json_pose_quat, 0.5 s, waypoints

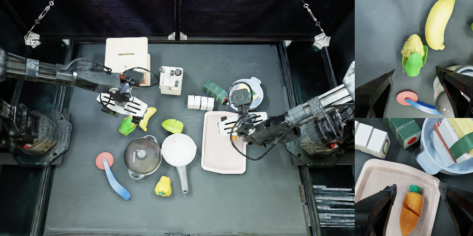R 66 -196 54, 62 6 -78, 21 -97 9, 60. L 50 171 78, 0 0 -100, -36 -93 0, 60. Camera -303 7 900, 40 -1 -92, 0 -100 1
{"right": {"position": [0.066, -0.196, 0.054], "rotation": [0.007, 0.936, 0.112, 0.332], "gripper": 0.060}, "left": {"position": [0.050, 0.171, 0.078], "rotation": [0.001, 0.983, -0.185, -0.001], "gripper": 0.060}}

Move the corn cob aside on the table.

{"right": {"rotation": [0.006, 0.936, 0.112, 0.333]}, "left": {"position": [0.044, 0.174, 0.035], "rotation": [0.002, 0.978, -0.209, 0.002]}}
